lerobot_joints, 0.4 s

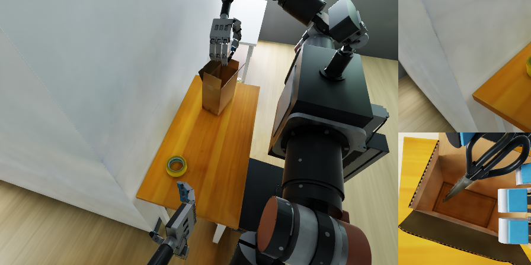R joints 16 69 101 29 -134 -106 75, 396 -386 349, -12 -29 -95, -42 -85 32, 42, tips -98 -59 140, -117 -137 144, -70 -122 129, -44 -139 126. L joints -93 -52 -123 92 -102 -129 -26, 390 473 164, 94 -1 -34, -1 -100 2, 144, tips -104 36 147, -157 205 127, -127 221 127, -94 233 128. Camera 194 601 942, 22 -57 -79, -93 -36 0
{"right_j1.pos": 16.2, "right_j2.pos": 69.0, "right_j3.pos": 101.1, "right_j4.pos": 28.6, "right_j5.pos": -133.8, "right_j6.pos": -105.9, "right_j7.pos": 74.8, "right_grip.pos": 29, "right_thumb_x.pos": -98.4, "right_thumb_y.pos": -59.0, "right_thumb_z.pos": 140.1, "right_index_x.pos": -117.2, "right_index_y.pos": -137.4, "right_index_z.pos": 144.1, "right_middle_x.pos": -70.0, "right_middle_y.pos": -122.2, "right_middle_z.pos": 128.9, "right_ring_x.pos": -44.5, "right_ring_y.pos": -138.6, "right_ring_z.pos": 125.9, "left_j1.pos": -93.2, "left_j2.pos": -52.4, "left_j3.pos": -123.4, "left_j4.pos": 92.1, "left_j5.pos": -101.9, "left_j6.pos": -129.0, "left_j7.pos": -25.7, "left_grip.pos": 99, "left_thumb_x.pos": -104.4, "left_thumb_y.pos": 35.5, "left_thumb_z.pos": 147.2, "left_index_x.pos": -157.1, "left_index_y.pos": 204.9, "left_index_z.pos": 127.1, "left_middle_x.pos": -126.5, "left_middle_y.pos": 221.0, "left_middle_z.pos": 126.6, "left_ring_x.pos": -93.8, "left_ring_y.pos": 233.0, "left_ring_z.pos": 127.5}

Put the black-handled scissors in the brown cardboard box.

{"right_j1.pos": 13.8, "right_j2.pos": 68.8, "right_j3.pos": 100.4, "right_j4.pos": 29.9, "right_j5.pos": -133.6, "right_j6.pos": -104.4, "right_j7.pos": 71.4, "right_grip.pos": 28, "right_thumb_x.pos": -98.4, "right_thumb_y.pos": -59.7, "right_thumb_z.pos": 139.7, "right_index_x.pos": -117.0, "right_index_y.pos": -137.2, "right_index_z.pos": 144.1, "right_middle_x.pos": -70.4, "right_middle_y.pos": -122.8, "right_middle_z.pos": 129.3, "right_ring_x.pos": -44.5, "right_ring_y.pos": -138.7, "right_ring_z.pos": 125.9, "left_j1.pos": -93.2, "left_j2.pos": -52.4, "left_j3.pos": -123.4, "left_j4.pos": 92.1, "left_j5.pos": -101.9, "left_j6.pos": -129.0, "left_j7.pos": -25.7, "left_grip.pos": 99, "left_thumb_x.pos": -104.4, "left_thumb_y.pos": 35.5, "left_thumb_z.pos": 147.2, "left_index_x.pos": -157.2, "left_index_y.pos": 205.0, "left_index_z.pos": 127.0, "left_middle_x.pos": -126.8, "left_middle_y.pos": 221.5, "left_middle_z.pos": 126.3, "left_ring_x.pos": -94.1, "left_ring_y.pos": 233.6, "left_ring_z.pos": 127.2}
